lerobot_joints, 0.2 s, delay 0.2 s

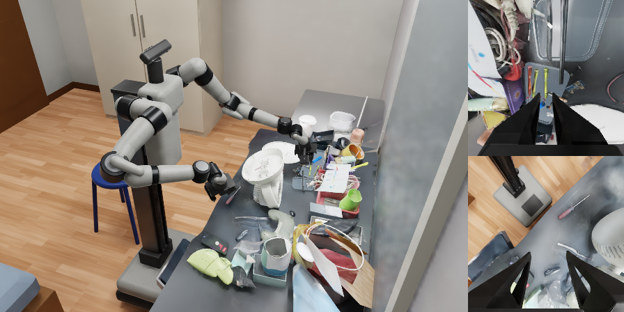R joints -6 78 -21 -140 -17 -12 -73, 309 -138 132, -13 31 -94, 66 73 16, 62. L joints -25 27 -19 -78 -58 20 -73, 580 309 64, 23 13 -97, -96 -13 -24, 21. Camera 768 -1210 1123, -29 77 -56, 94 35 0
{"right_j1.pos": -5.7, "right_j2.pos": 78.1, "right_j3.pos": -21.3, "right_j4.pos": -139.6, "right_j5.pos": -17.1, "right_j6.pos": -11.6, "right_j7.pos": -73.0, "right_grip.pos": 68, "left_j1.pos": -24.9, "left_j2.pos": 27.1, "left_j3.pos": -19.4, "left_j4.pos": -78.1, "left_j5.pos": -57.9, "left_j6.pos": 20.3, "left_j7.pos": -72.8, "left_grip.pos": 23}

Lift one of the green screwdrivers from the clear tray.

{"right_j1.pos": -1.6, "right_j2.pos": 77.5, "right_j3.pos": -25.7, "right_j4.pos": -140.6, "right_j5.pos": -8.6, "right_j6.pos": 5.5, "right_j7.pos": -61.2, "right_grip.pos": 54, "left_j1.pos": -24.9, "left_j2.pos": 27.1, "left_j3.pos": -19.4, "left_j4.pos": -78.2, "left_j5.pos": -57.9, "left_j6.pos": 20.0, "left_j7.pos": -72.8, "left_grip.pos": 24}
